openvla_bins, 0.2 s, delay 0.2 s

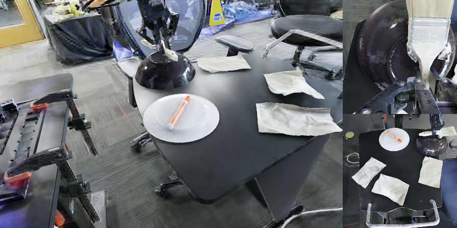R -20 -201 665, 23 70 67, 84 -49 22, 17. Camera 350, -7 -78 -63

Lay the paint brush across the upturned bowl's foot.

128 130 130 128 128 128 0
